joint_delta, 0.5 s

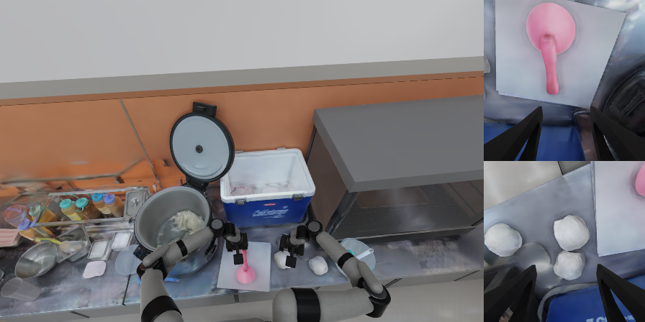R joints -36 77 -42 -111 -33 -48 -67, 361 -276 212, -6 2 -100, 32 95 0, 63. L joints -54 23 -65 -91 -35 -31 -80, 397 -24 199, -6 -1 -100, -5 100 -1, 49. Camera -40 -38 1305, 68 -3 -73, -6 -100 -2

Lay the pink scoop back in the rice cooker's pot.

R498500500501503500500501 L569382506647391464543501
